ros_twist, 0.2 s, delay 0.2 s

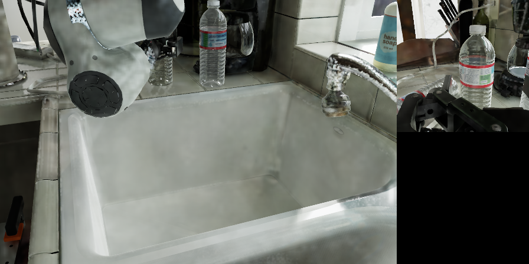R 357 454 135, 34 94 -1, 94 -34 -2, 88. Camera 251 -317 309, 23 86 -46, 96 -26 0

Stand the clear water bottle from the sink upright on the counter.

finished: true
